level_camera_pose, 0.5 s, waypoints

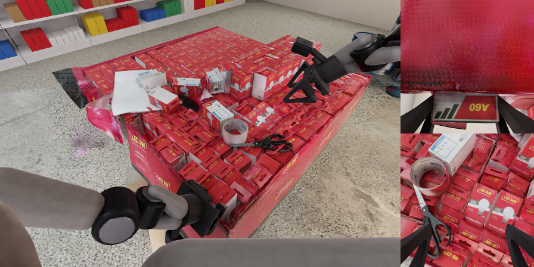R 249 327 469, -58 77 28, 42 -1 91, 77. L 29 464 212, 56 68 47, -69 8 72, 57. Base. Camera 500, -1 73 69, 100 1 0
R562582367442577528542499591077 L507616303556568547431508572057 B500500500

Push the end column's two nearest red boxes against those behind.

L504616306556568548430508571056
